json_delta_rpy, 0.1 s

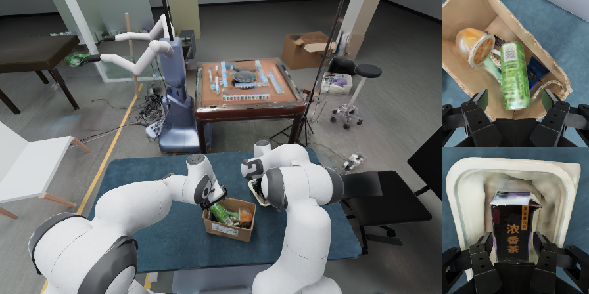R 527 -288 42, -24 -9 -97, 37 -93 0, 54. L 383 -16 188, -6 -18 -98, -50 86 -13, 72. Camera -89 -46 1090, 68 -1 -73, -5 -100 -3

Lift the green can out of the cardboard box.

{"right": {"position": {"x": 0.0, "y": 0.3, "z": 5.0}}, "left": {"position": {"x": -1.5, "y": -1.9, "z": -4.9}}}
